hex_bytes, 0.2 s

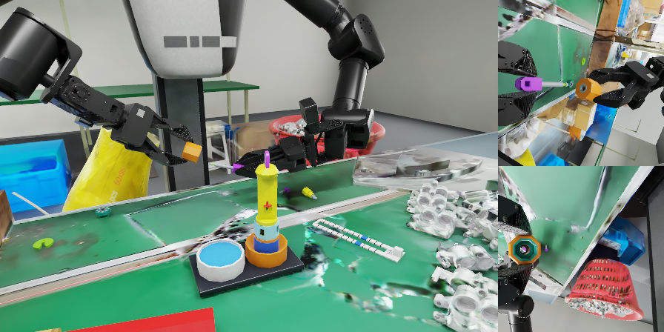R -149 208 673, 64 56 52, 30 -81 51, 40. L -29 263 698, -97 22 -13, -18 -26 95, 18. Camera 366, -1 34 94, 100 2 0

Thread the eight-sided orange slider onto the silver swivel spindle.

7DD80782F7D87FB7DDBE681F7EB7FA7B67FD813FB8
